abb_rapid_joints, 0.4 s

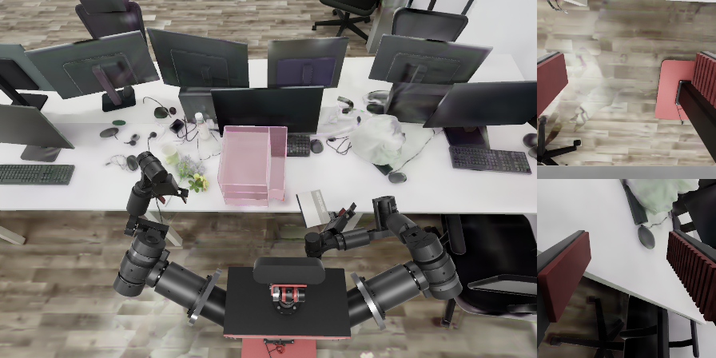R joints -52 84 17 -102 -20 134 51, 398 -319 161, 74 -55 -40, 4 -56 83, 58. L joints 50 71 -96 -113 -47 142 -50, 378 472 262, 1 0 -100, 5 -100 0, 86. Camera -165 35 1476, 48 2 -88, 1 -100 -1
T_ROB_R: MoveAbsJ [-52.2,84.5,17.2,-102.0,-20.0,134.5,51.5], vmax, fine, tool0;
T_ROB_R: g_MoveTo 57.9;
T_ROB_L: MoveAbsJ [50.3,70.9,-95.9,-112.7,-46.9,142.3,-50.5], vmax, fine, tool0;
T_ROB_L: g_MoveTo 85.6;

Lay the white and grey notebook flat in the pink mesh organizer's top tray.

T_ROB_R: MoveAbsJ [-56.9,91.7,-10.5,-88.8,-38.7,131.2,57.2], vmax, fine, tool0;
T_ROB_R: g_MoveTo 59.8;
T_ROB_L: MoveAbsJ [49.9,71.0,-95.6,-112.4,-46.8,142.1,-50.6], vmax, fine, tool0;
